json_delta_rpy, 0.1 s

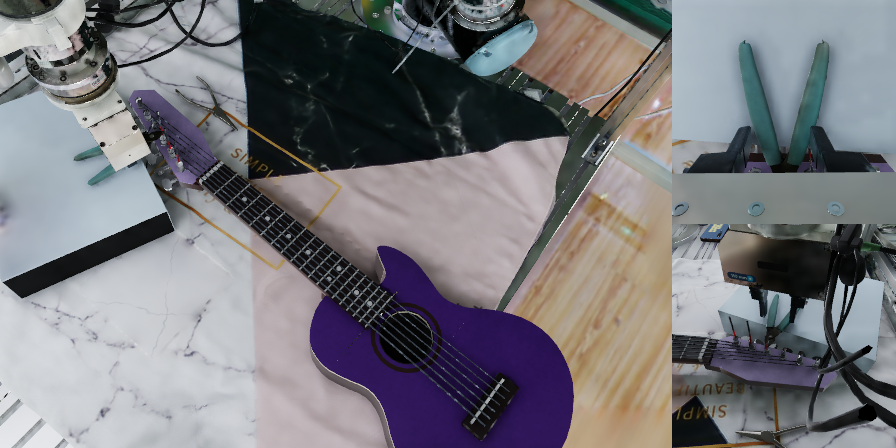R 583 -160 79, -5 2 -100, -30 -95 0, 44. Camera 795 335 758, -40 -24 -88, -61 79 6

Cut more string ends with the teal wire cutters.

{"arm": {"position": {"x": 0.9, "y": 0.1, "z": 3.0}, "rotation": {"roll": 0.0, "pitch": 0.0, "yaw": -0.1}, "grip": 0.18}}
